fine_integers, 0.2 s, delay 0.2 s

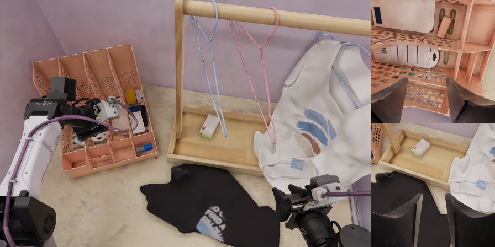R 321 -211 317, 89 34 -30, 35 -94 -1, 35. L 475 364 157, 39 -24 -89, -84 -49 -23, 55. Camera 144 3 912, 46 7 -88, 16 -99 1
32071,-21113,31704,-23366,-4173,-17048,3530,47492,36393,15748,26118,-15797,7339,5493

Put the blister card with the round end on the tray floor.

32071,-21113,31704,-23376,-4164,-17042,3646,48179,37347,13982,25299,-16500,6717,5550
